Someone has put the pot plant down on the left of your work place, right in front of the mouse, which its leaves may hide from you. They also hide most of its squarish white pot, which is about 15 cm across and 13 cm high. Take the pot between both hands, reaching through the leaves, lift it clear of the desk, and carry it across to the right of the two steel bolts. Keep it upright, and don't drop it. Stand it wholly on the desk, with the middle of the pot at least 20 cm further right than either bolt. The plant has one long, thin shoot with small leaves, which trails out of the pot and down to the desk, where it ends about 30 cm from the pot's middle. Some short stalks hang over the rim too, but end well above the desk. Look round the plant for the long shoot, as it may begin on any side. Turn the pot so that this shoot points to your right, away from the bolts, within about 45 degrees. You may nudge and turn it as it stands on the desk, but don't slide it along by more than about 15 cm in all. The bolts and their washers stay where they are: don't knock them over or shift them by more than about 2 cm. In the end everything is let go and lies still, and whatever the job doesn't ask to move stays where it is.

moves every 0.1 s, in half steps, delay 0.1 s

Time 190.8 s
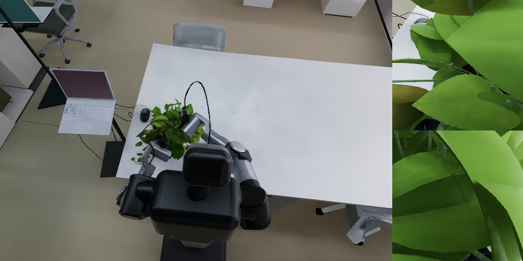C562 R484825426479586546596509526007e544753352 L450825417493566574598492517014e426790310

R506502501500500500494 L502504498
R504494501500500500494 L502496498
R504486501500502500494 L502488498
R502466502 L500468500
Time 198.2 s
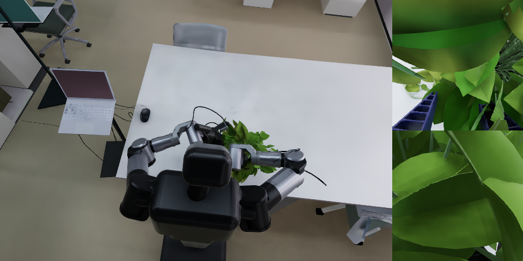C562 R578825363549586514514508401007e606739337 L540809400567569528544494411054e434763356

R484496499502526500494e475482530 L378486499502480502500
R484498501500524500494 L375492504503480504500e407504452
R484500501500526500494 L375494502503482504500e410502446
R484500501500528500494 L373498504501480504500
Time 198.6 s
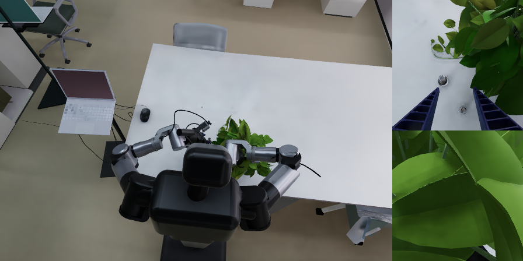C562 R575825362551586503493508401007e600738342 L512807400560570539558496418054e412762346

R484498501502526500494e476480524 L373498504500480502500
R482498503502526500494e474472527 L373498504502480502500
R485498505500526500494 L373500504503480504500
R485500505500526500494 L375500504503480504500
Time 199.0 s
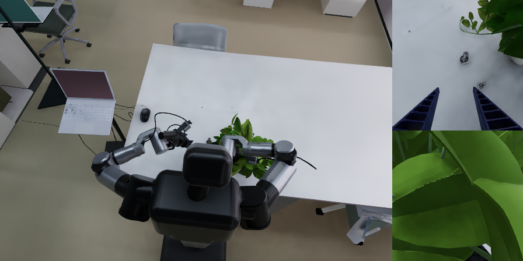C562 R572825362550586494473508404007e596736346 L486807401553570548568498427054e396756334

R484500503500526500494 L373500504503480504500
R484500503500526500494e477480520 L395502501500484502500e454462439
R485500505500528500494e477474520 L419502501500486502500e468472451
R487498508502526500494 L458500503500492502500
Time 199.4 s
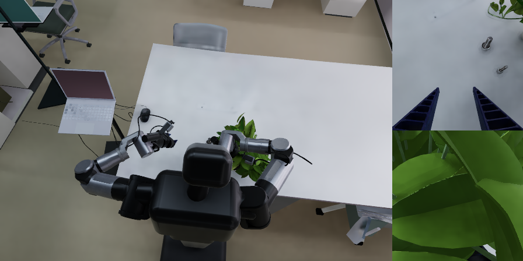C562 R569825363548586485457508410007e593736348 L468807402547571553575499434054e387749325

R487500506502526500494 L484498503
R485500506500526500494 L496496503
R483500507498528500494e478486514 L496498503
R485500506500528500494e480482513 L496498503
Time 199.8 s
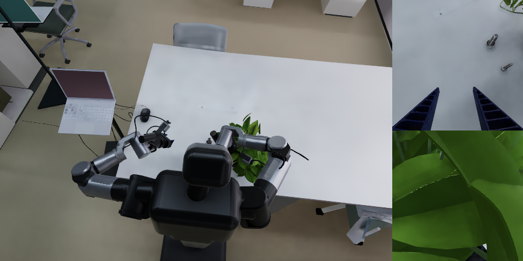C562 R566825364544586476440508420007e589735350 L466807402546571553576499435054e386748323

R487498508500526500494 L496498503
R489500508500526500494 L496498503
R487500510500528500494
R487500508500528500494
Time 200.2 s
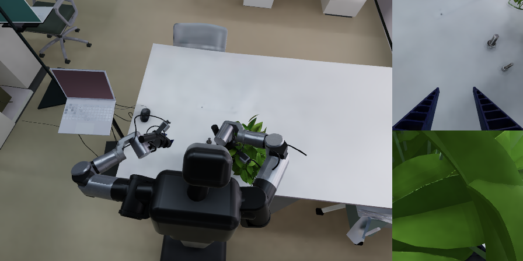C562 R564824366539586468426509433007e586733352 L466807402546571554576500435054e385747323

R489500508500528500494e483492509
R489502508498526500494e483490509
R490500512500526498494
R490500512500528500494
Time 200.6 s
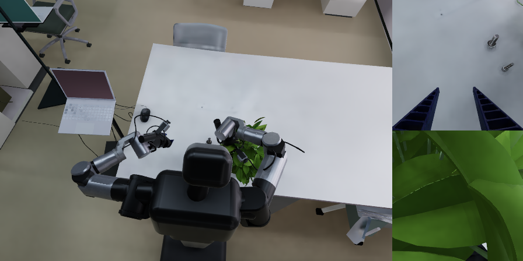C562 R561825368532586460414509450007e584733353 L466807402546571554576500435054e385747323

R492500511500528500494
R492500511500528500494
R491502509498526500494
R492502511498528500494
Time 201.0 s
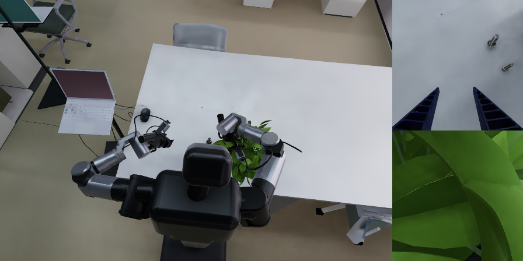C562 R560824371525586456406509466007e583733354 L466807402546571554576500435054e385747323

R492502511500528500494e489496506
R494500511500528500494e491494506
R496500515500526500494
R496500515500526500494
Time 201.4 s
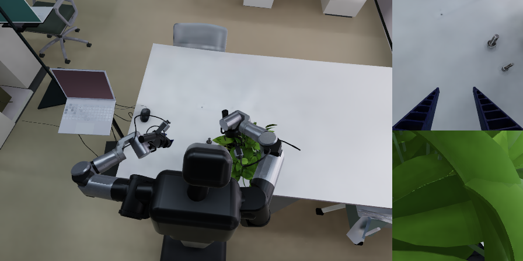C562 R560825374514586452401509487007e581734354 L466807402546571554576500435054e385747323

R496502513500528500494
R496502513498528500494
R496502513498528502494
R496502513500528502494
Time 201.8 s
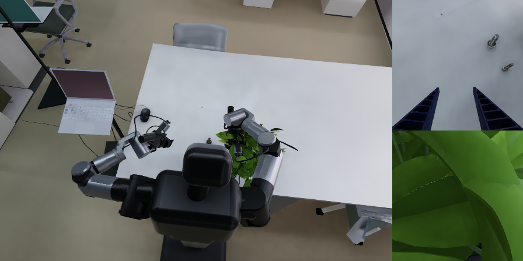C562 R560825377506586450401509504007e580735354 L466807402546571554576500435054e385747323

R498502512500528500494
R500502512500524500494
R498502511498520500494
R495502507498516502494
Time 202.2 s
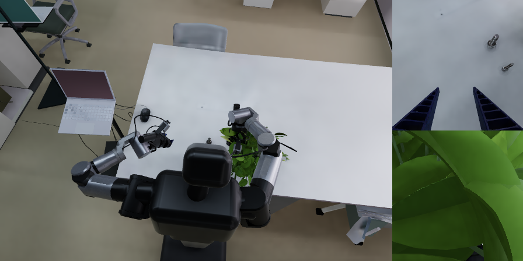C562 R560825380498586449403510521007e580736354 L466807402546571554576500435054e385747323

R497502505500514502494e498496502
R498502502500508502494
hold
hold
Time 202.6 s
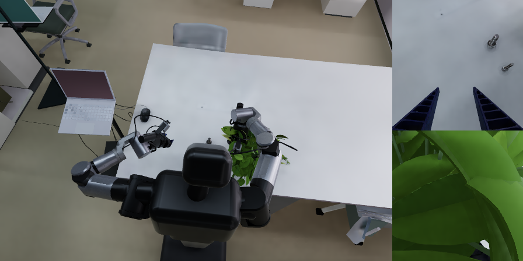C562 R560825380493586450404508527007e579736355 L466807402546571554576500435054e385747323

hold
hold
R498500500500500500540
R498498500500500500540
R498486500500500500539
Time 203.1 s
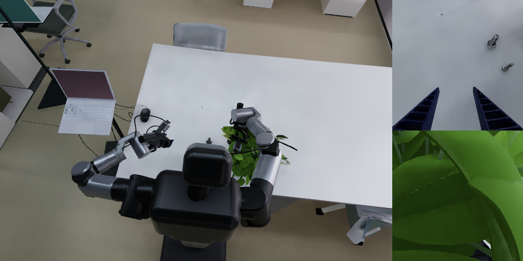C562 R560825380494586449404509527036e579735355 L466807402546571554576500435054e385747323

R496474501500500500519
R483452497500496500506
R470434493500492500500
R437432486500482502500
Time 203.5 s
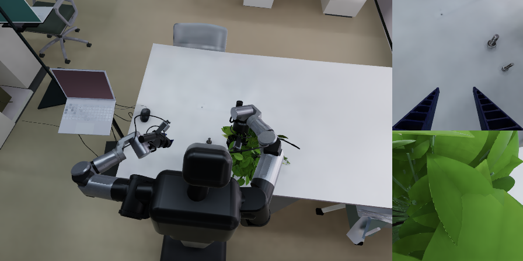C562 R558816380495586449404510526055e579731355 L466807402546571554576500435054e385747323

R413440478500474502500
R392462471500470502500
R388478470500472502500
R385492468498474502500e424484516
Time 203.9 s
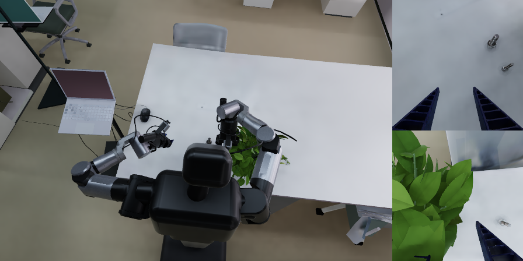C562 R539807375504586449401510508055e572725357 L466807402546571554576500435054e385747323

R388496471500474502500e413486514
R416502479502480498500
R433502485500486500500
R465500494500492500500
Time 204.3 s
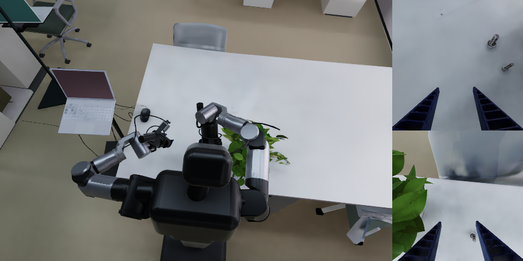C562 R520807370511586450401509493055e559723359 L466807402546571554576500435054e385747323

R488498498
hold
hold
hold
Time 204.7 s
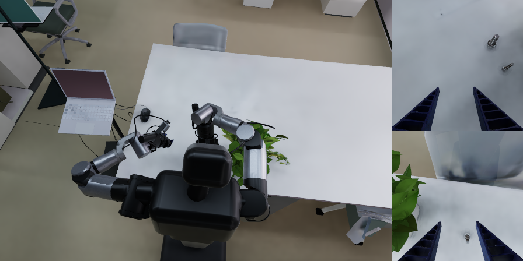C562 R519807370512586451401509492055e556724359 L466807402546571554576500435054e385747323

hold
hold
hold
hold
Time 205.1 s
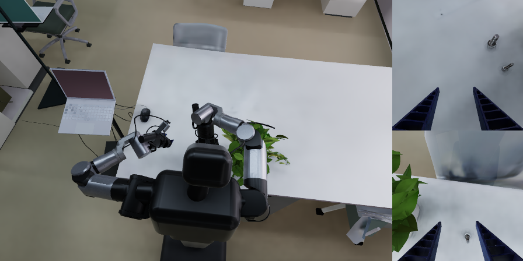C562 R519807370512586451401509492055e556724359 L466807402546571554576500435054e385747323

hold
hold
hold
hold
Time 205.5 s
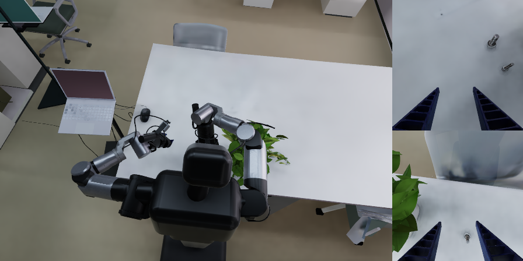C562 R519807370512586451401509492055e556724359 L466807402546571554576500435054e385747323

hold
hold
hold
hold
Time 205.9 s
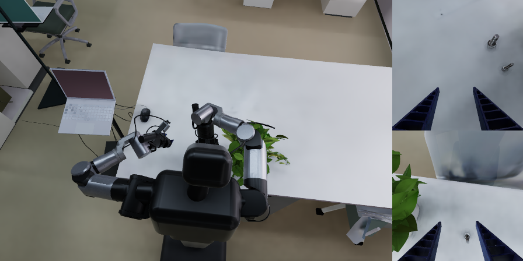C562 R519807370512586451401509492055e556724359 L466807402546571554576500435054e385747323

done
